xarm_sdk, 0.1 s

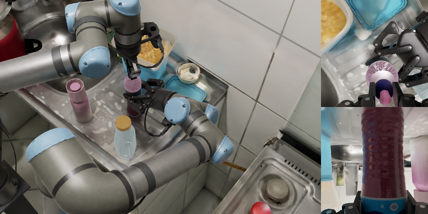R 510 43 234, -16 94 -29, -99 -17 0, 57. L 513 34 335, 1 -1 -100, -46 -89 0, 26. Camera -10 -562 1355, 40 36 -84, 67 -74 0
right.set_servo_cartesian([510.4, 42.7, 234.4, -179.9, 73.3, -80.2])
right.set_gripper_position(553)
left.set_servo_cartesian([512.9, 34.2, 335.4, -180.0, -0.7, -27.2])
left.set_gripper_position(255)

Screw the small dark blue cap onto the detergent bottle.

right.set_servo_cartesian([510.3, 42.7, 234.3, -179.9, 73.3, -80.1])
right.set_gripper_position(166)
left.set_servo_cartesian([512.6, 34.1, 333.5, -179.8, -0.3, -37.6])
left.set_gripper_position(0)
